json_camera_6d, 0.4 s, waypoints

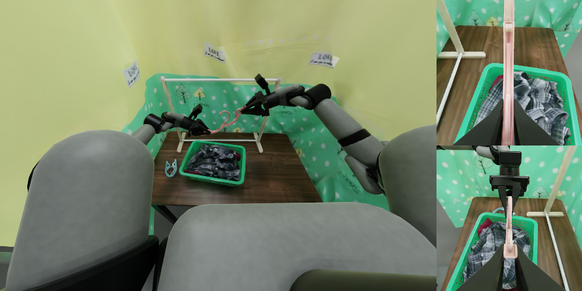R 107 -147 518, -91 28 30, 1 -73 69, 11. L -49 -67 604, 89 33 31, -2 71 -70, 10. Base. Camera 677, 0 -69 -72
{"right": {"position": [0.107, -0.147, 0.518], "rotation": [-0.411, -0.629, -0.660, 0.005, -0.726, 0.688], "gripper": 0.011}, "left": {"position": [-0.049, -0.067, 0.604], "rotation": [0.450, -0.621, -0.641, -0.018, 0.712, -0.702], "gripper": 0.010}, "base": [0.000, 0.000, 0.000]}

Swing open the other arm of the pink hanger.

{"right": {"position": [0.128, -0.120, 0.548], "rotation": [-0.408, -0.633, -0.658, 0.010, -0.723, 0.690], "gripper": 0.008}, "left": {"position": [-0.050, -0.067, 0.604], "rotation": [0.450, -0.623, -0.640, -0.017, 0.711, -0.703], "gripper": 0.000}, "base": [0.000, 0.000, -0.001]}
